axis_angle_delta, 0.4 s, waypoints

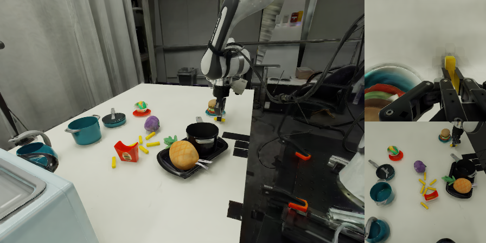R 489 -229 17, 0 0 -100, -18 98 -1, 11. Camera 183 480 407, 53 -71 -47, -82 -57 -6

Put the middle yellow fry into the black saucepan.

position: -1.1 4.9 7.6; rotation: -0.99 0.04 -0.10 1.2; gripper: 0.0
